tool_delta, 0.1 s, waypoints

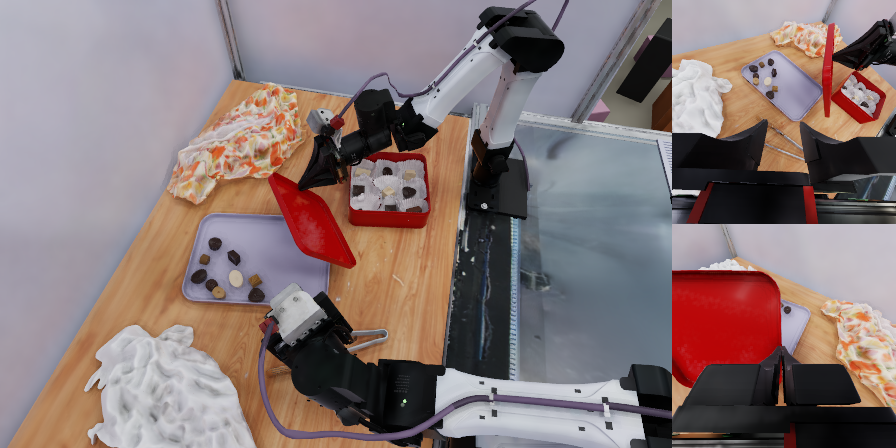R -73 666 545, -90 17 -39, -40 -2 92, 2. L -61 624 242, -52 30 80, 78 -22 59, 50. Camera 817, -1 83 55, 100 1 0

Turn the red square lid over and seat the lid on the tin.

R549527506488531502498 L518553552473520498500
